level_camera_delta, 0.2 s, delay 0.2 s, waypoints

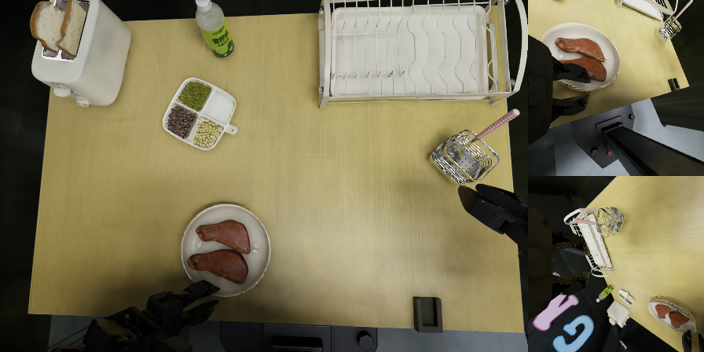R 290 585 44, -44 64 63, -86 -49 -9, 40. L -189 795 -182, 54 83 12, -17 25 -95, 28. Camera 854, -9 99 12, 100 9 0

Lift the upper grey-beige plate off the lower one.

R499501499500500500501 L502502498500501500472
